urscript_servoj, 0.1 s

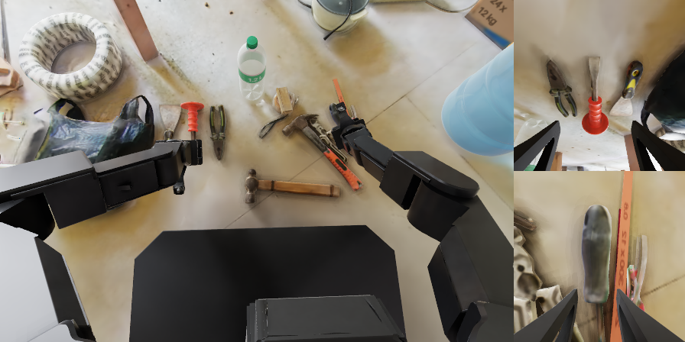R joints -39 21 83 -34 -58 -12 15, 520 -294 33, 56 -9 -82, 29 -91 30, 40. L joints 48 -38 -94 90 -85 -53 21, 417 217 147, 35 2 -94, 0 100 2, 71. Camera 156 42 951, 24 -4 -97, -4 -100 3
servoj([-0.6787, 0.3737, 1.4511, -0.5963, -1.0052, -0.2165, 0.2616]) # right
rq_move(154) # right
servoj([0.8367, -0.6559, -1.6409, 1.5712, -1.4840, -0.9310, 0.3716]) # left
rq_move(74) # left

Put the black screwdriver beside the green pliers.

servoj([-0.6781, 0.3452, 1.4512, -0.5252, -1.0084, -0.1848, 0.2358]) # right
rq_move(151) # right
rq_move(72) # left
